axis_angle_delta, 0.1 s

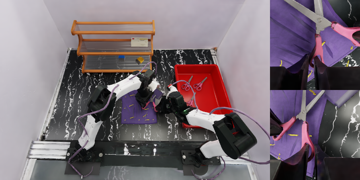R 276 -89 41, 58 50 -64, 19 -85 -48, 10. L 291 -2 38, -5 -25 -97, -64 -73 22, 9. Camera -142 32 947, 51 2 -86, 2 -100 -1

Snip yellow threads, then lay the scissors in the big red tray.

right position: 0.8 0.2 0.2; rotation: 0.12 -0.51 -0.85 0.5; gripper: 0.0
left position: 0.7 -0.2 0.0; rotation: -0.60 0.53 0.60 1.7; gripper: 0.0
